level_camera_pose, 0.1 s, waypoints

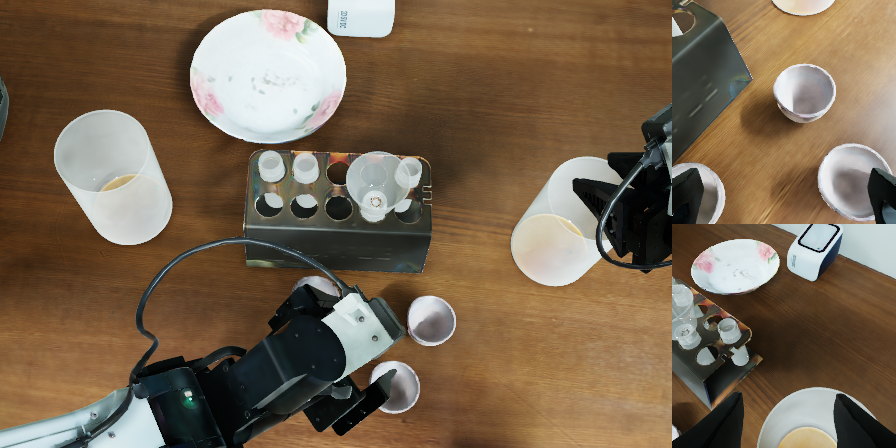R 279 627 311, -55 49 68, 79 4 61, 44. L 56 746 179, 61 65 45, 58 2 -82, 83. Camera 856, 4 92 38, 100 -4 0
R570657328445549568579504561044 L514687295561565545558502418083

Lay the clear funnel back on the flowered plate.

R570657328445549567579504561045 L512671316553562558573501432091
